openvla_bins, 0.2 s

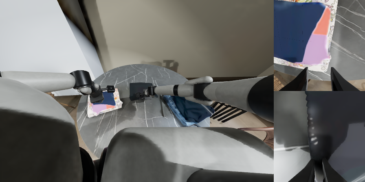R 93 62 776, -4 39 92, -13 -91 38, 9. L -247 60 518, -9 52 85, 39 81 -45, 30. Base. Camera 620, 0 -69 -72

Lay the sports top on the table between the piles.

123 130 123 126 125 126 0 128 128 128 128 128 128 86 128 128 128
